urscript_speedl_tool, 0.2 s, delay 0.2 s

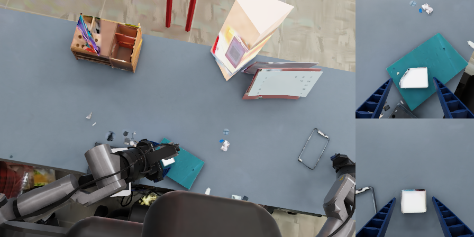R 658 1011 76, 45 81 38, 65 -1 -76, 69. L 17 979 94, 54 81 23, 40 0 -92, 75. Camera 1037, 6 97 22, 100 -7 0

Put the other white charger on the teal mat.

speedl(in_tool([0.000, -0.006, 0.000, 0.00, 0.00, 0.01]), a=5) # right
rq_move(82) # right
speedl(in_tool([-0.066, -0.159, -0.146, 0.19, 0.00, -0.19]), a=5) # left
rq_move(64) # left
